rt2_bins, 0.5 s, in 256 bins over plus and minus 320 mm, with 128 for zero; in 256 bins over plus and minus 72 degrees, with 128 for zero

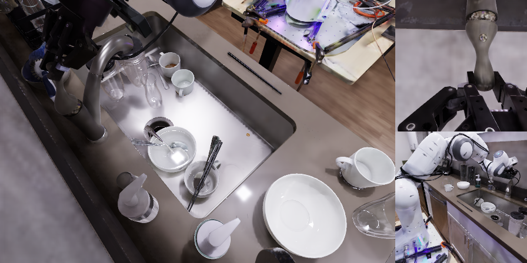R 911 -52 240, 81 0 -58, 0 100 -1, 27. Camera 903 339 536, -31 -34 -89, -74 67 0

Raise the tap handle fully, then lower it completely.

0 130 128 128 128 128 128 255
